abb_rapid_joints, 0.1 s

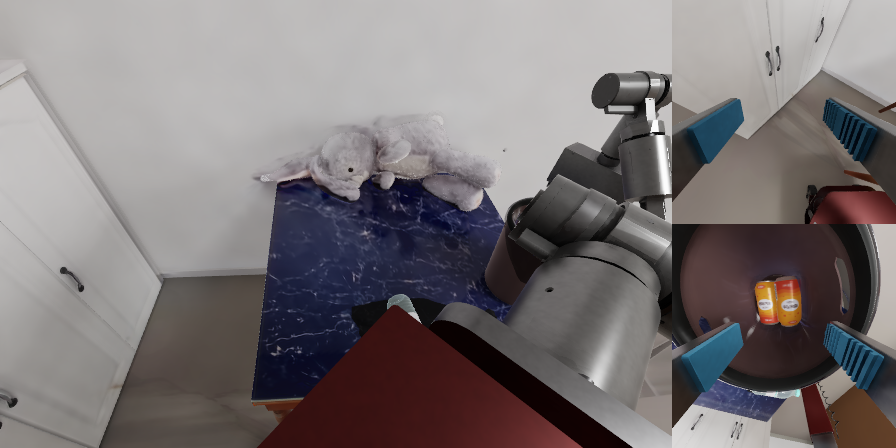R joints 96 -33 141 80 34 -128 -120, 11 -784 271, -1 1 -100, -97 26 1, 74. L joints -77 -90 106 -102 19 43 -23, 462 366 68, 75 -1 -66, 0 -100 1, 74. Torso joints 250. Base. Head -46 46. Camera 32 -55 784, 48 -51 -72, -72 -70 1
T_ROB_R: MoveAbsJ [96.3,-32.8,140.6,79.5,33.9,-128.0,-120.3], vmax, fine, tool0;
T_ROB_R: g_MoveTo 73.7;
T_ROB_L: MoveAbsJ [-76.9,-89.6,105.6,-101.6,19.3,42.5,-22.7], vmax, fine, tool0;
T_ROB_L: g_MoveTo 74.0;
Set_torso [250.0];
Set_base [0.0,0.0,0.0];
Set_head [-45.9,45.7];

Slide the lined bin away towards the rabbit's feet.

T_ROB_R: MoveAbsJ [95.0,-34.1,147.9,86.7,31.1,-135.2,-115.1], vmax, fine, tool0;
T_ROB_R: g_MoveTo 74.0;
Set_base [0.0,0.0,0.1];
